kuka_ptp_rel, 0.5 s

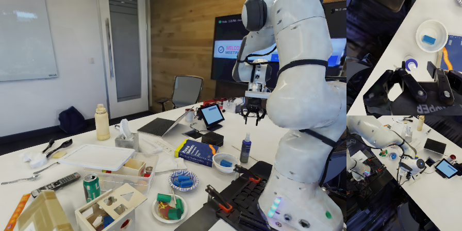R joints -23 27 -33 -116 19 125 -6, 432 318 264, -21 -12 -97, -47 88 -1, 53. Camera -556 -78 647, 65 68 -34, 73 -68 3

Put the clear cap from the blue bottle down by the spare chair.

PTP_REL {A1 -0.22, A2 1.08, A3 0.34, A4 0.23, A5 0.35, A6 0.61, A7 -0.30}
GRIP(52.3)
